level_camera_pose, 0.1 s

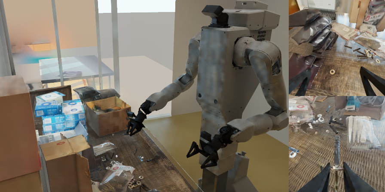R -92 788 1468, -52 56 -65, -74 8 67, 24. L 231 682 1013, -79 36 -50, -55 -3 84, 89. Base. Head -24 52. Camera 867, 0 34 94, 100 0 0
R477697617448556435426508567024 L558670503421536450445497584089 B500500500 E500500

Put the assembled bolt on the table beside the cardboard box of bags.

R481700627441564451440506580018
